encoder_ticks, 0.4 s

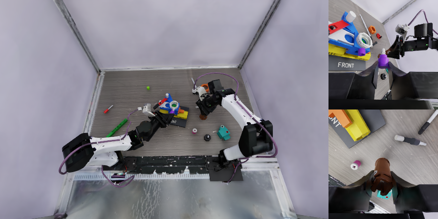R joints 13 84 64 -50 -14 -31, 288 -212 116, 27 33 -91, 73 -68 -3, 40. L joints -62 68 23 41 -28 -54, 224 0 198, 83 -56 -7, -30 -54 79, 24. Camera -164 11 956, 49 2 -87, -1 -100 -3
2192,3004,2777,1484,1884,1695,40,1343,2826,2315,2515,1730,1436,24

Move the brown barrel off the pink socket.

2030,3116,2871,1584,1980,1899,0,1297,2992,2225,2726,1620,1292,0
